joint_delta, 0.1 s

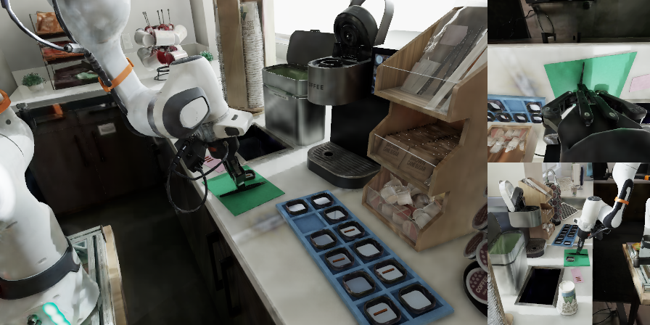R joints -5 0 13 -157 -20 171 30, 446 77 24, 25 -2 -97, 7 100 0, 8. Camera 193 -551 468, 34 80 -49, 89 -44 -9

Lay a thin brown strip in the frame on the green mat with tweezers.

R506506495505504502491501
